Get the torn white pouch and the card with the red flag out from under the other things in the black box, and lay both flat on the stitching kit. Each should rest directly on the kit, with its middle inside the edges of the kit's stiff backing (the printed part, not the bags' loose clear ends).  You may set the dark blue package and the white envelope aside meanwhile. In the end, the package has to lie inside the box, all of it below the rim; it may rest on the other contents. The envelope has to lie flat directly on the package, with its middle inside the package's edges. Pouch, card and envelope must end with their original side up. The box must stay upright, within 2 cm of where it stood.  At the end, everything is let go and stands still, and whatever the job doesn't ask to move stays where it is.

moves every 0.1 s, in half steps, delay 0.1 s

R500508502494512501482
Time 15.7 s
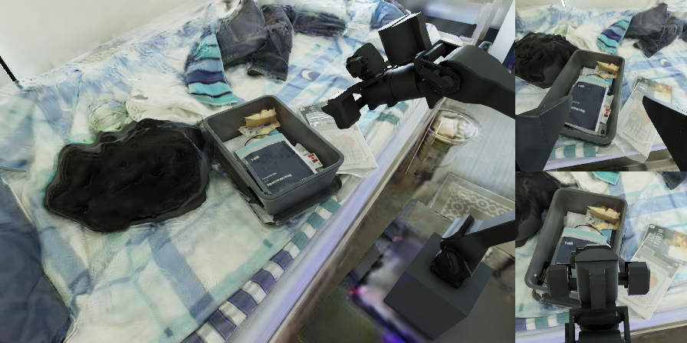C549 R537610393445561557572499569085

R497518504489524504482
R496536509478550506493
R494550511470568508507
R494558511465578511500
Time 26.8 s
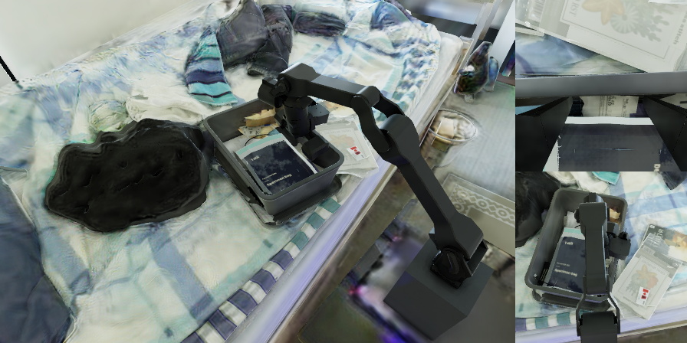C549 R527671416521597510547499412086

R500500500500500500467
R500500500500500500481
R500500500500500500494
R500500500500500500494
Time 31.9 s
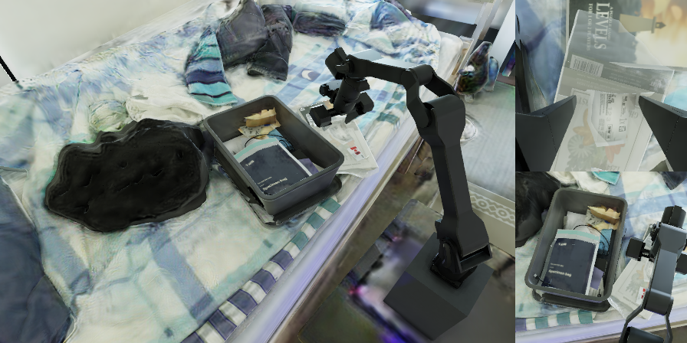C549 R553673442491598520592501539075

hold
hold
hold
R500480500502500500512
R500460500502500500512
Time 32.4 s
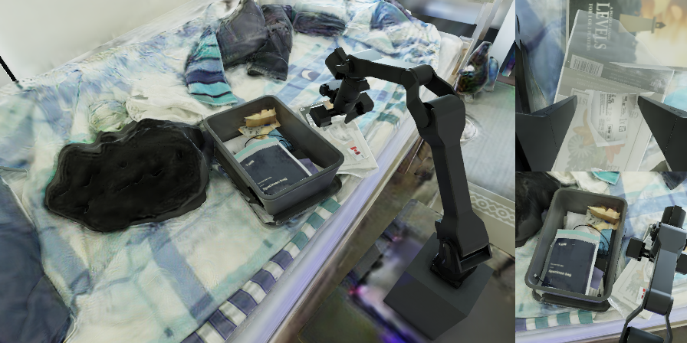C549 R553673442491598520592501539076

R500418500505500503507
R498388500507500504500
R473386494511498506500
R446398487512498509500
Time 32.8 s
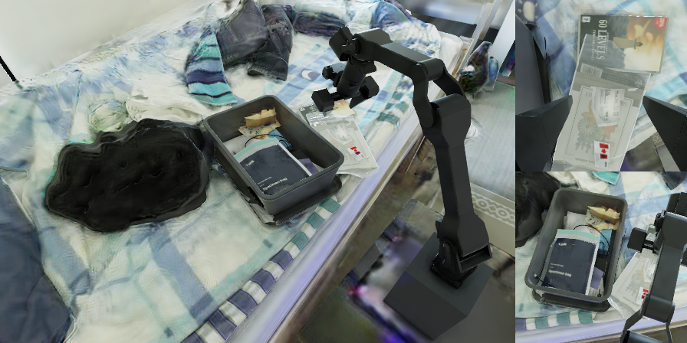C549 R553656442489597524592501539085

R407442475514496509500
R384476468516496511500
R372498465516494513500
R374500466516496513500
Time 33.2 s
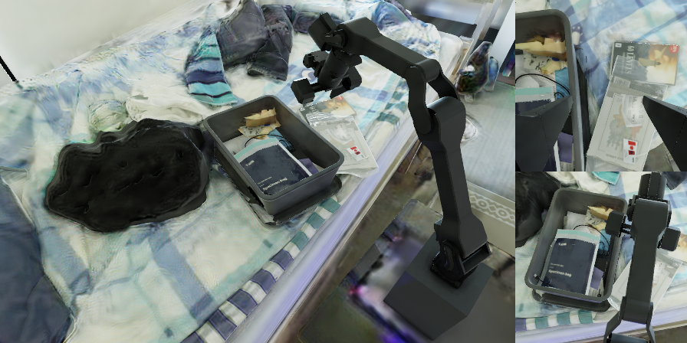C549 R533646437481593532591504542085

R376498468516496513500
R372500467514496511500
R376504468514494511500
R380506469514496511500
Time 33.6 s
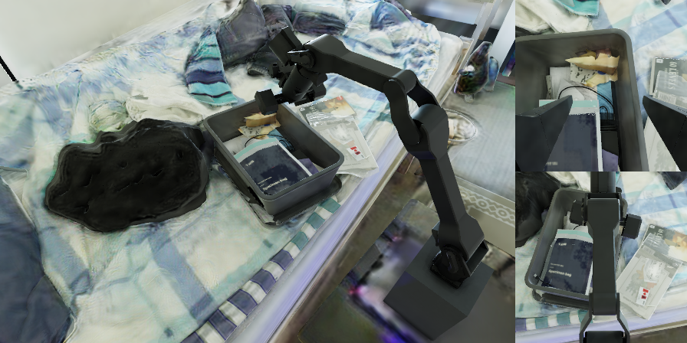C549 R508646430472587541589507546085

R404534478507496506500
R429558487
R462580498495500493500
R481584504494500491500
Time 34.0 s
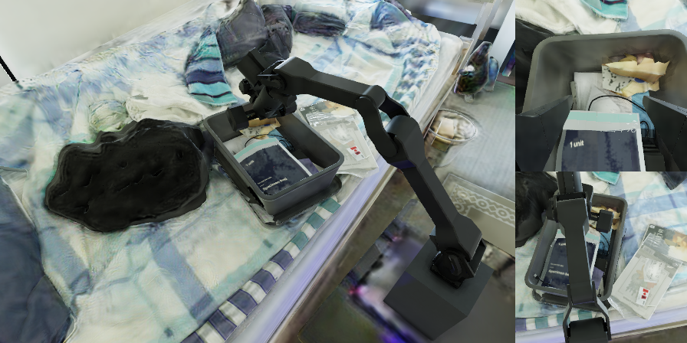C549 R490655426469584544587507548085

R493562505493500492500
R499540504495500495500
R500514502
R500504502
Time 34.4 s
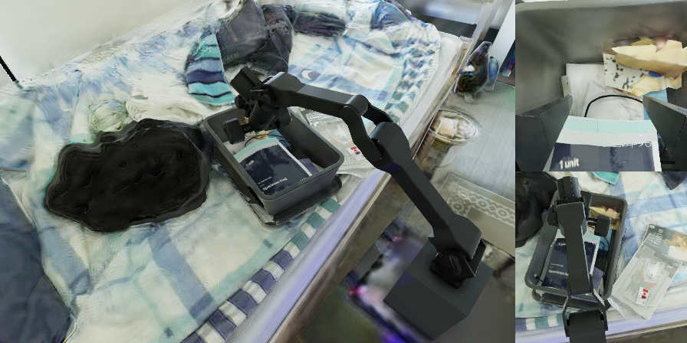C549 R489666427473587540588505548085

hold
hold
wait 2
R501512496498502498500
R502522492496504497500
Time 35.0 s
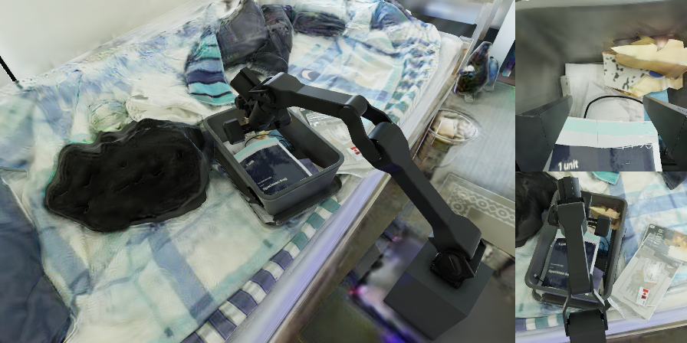C549 R489666427473588540588505548085

R505532487493504494500
R507534485493502492500
R507524485493502492500
R507516485493500492500
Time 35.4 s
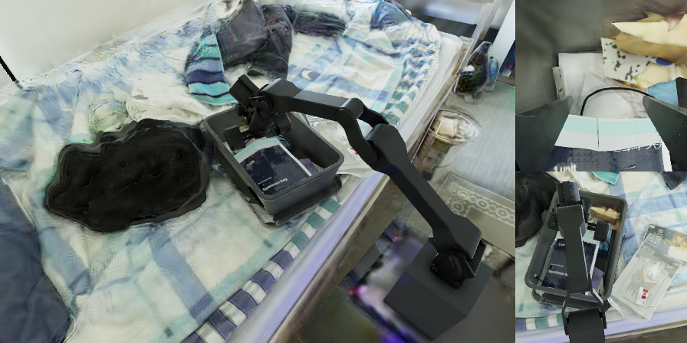C549 R490672425478590537589503546085

R506508491497500495470
R501502496498500500470
R500502500500500500484
R500500500500500500494
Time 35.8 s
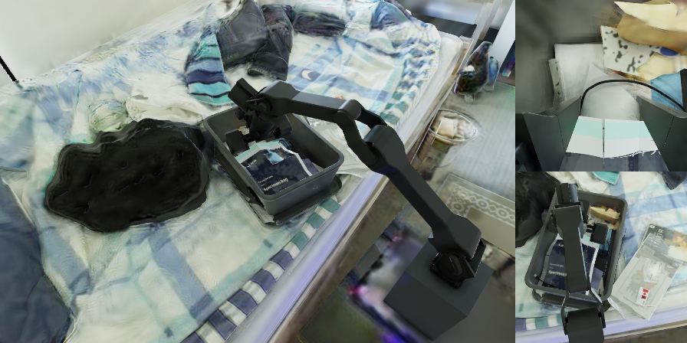C549 R491673423480591535589502546062

R502502500500500500494
R500500500500500500494
R500500498500500500504
R500500500
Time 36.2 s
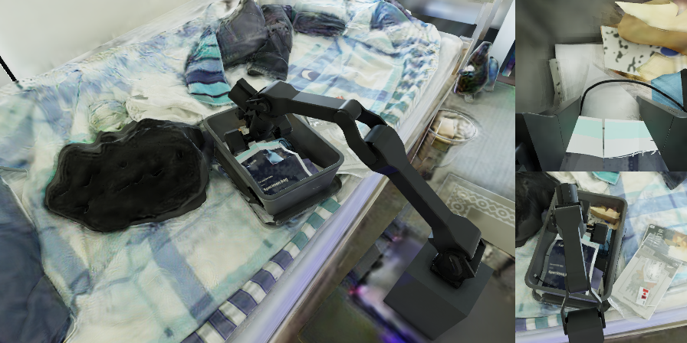C549 R491673423480591535589502546062

hold
hold
hold
hold
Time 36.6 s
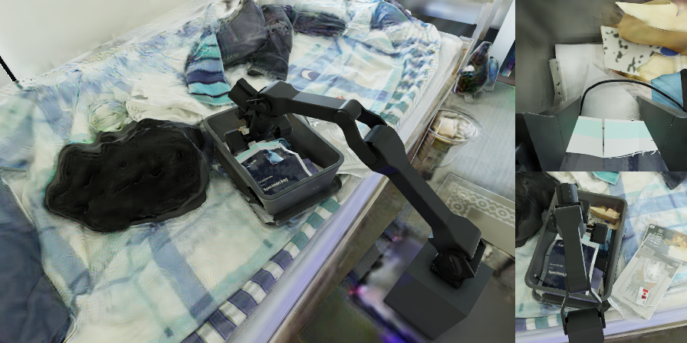C549 R491673423480591535589502546062

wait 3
R497484505509500504500
R492468511520500510500
R487448522533500517500
R482436529541500521500
R473428539544502523500
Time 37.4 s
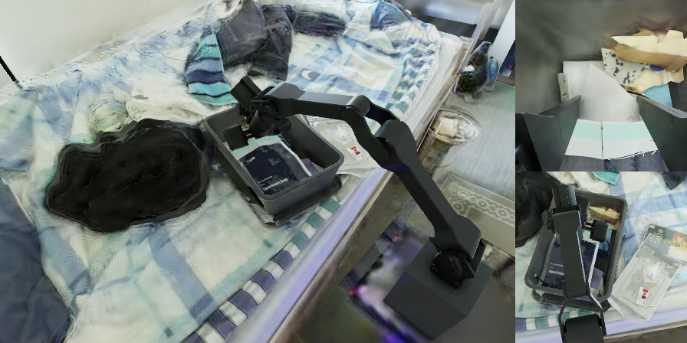C549 R489666426473583549589502546062

R470424547546502524500
R463432558539500520500
R460440563531500517500
R460450563522500513500
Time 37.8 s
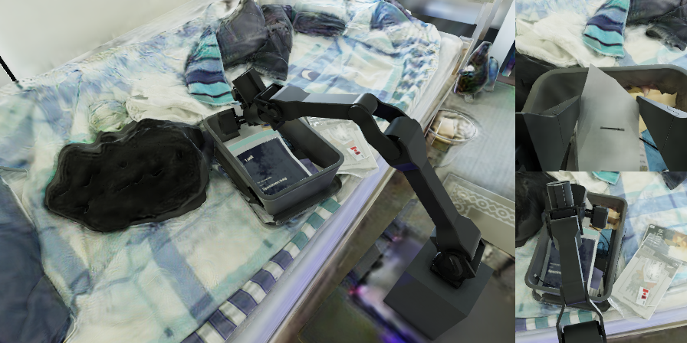C549 R482652436462560570589502546062

R462460557518500512500
R473472541511500508500
R483484525507500506500
R492492511
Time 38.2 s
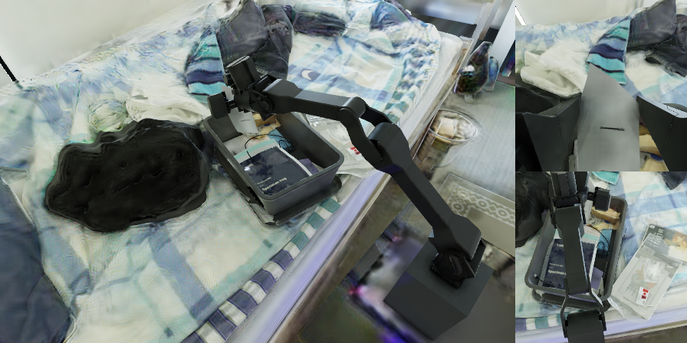C549 R475645446458549576589504546062

R497500504
hold
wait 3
R511500484491500496500
R521498468481500492500
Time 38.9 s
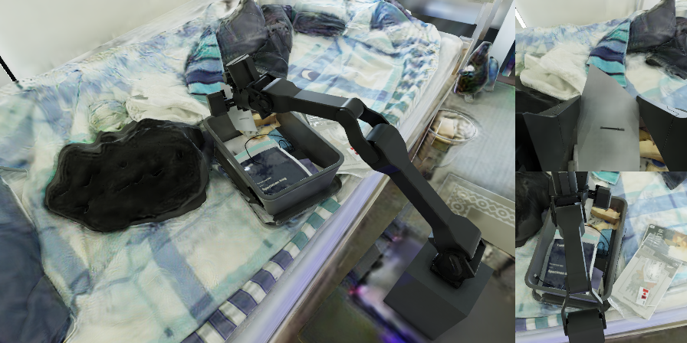C549 R475645447458549576589504546062

R540508433466498485500
R556520407457498479500
R564542397456498477500
R564554399458498475500
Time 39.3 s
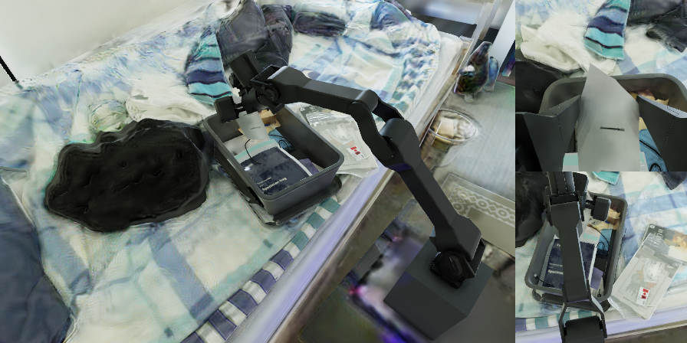C549 R484647433465570562589504546062

R561566402460498475500
R559566404464498478500
R546568428474500486500
R531568447482500490500
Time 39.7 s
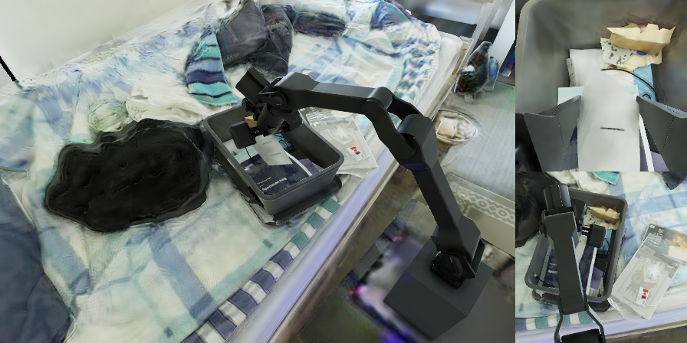C549 R496660414477588541589502546062

R517550469491500496500
R510532482496500499500
R503514495
hold
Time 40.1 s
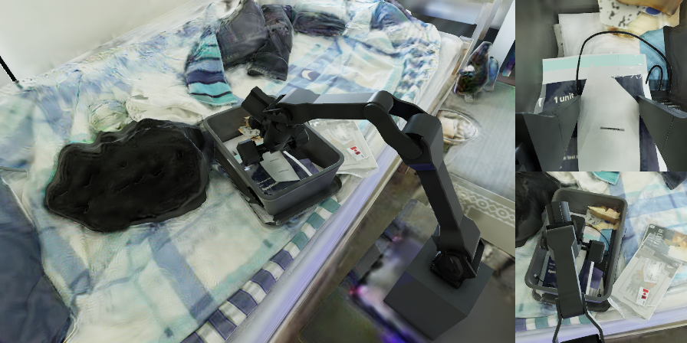C549 R500669408480591536589502546062

hold
hold
R498498500500500500516
R498498500500500500516
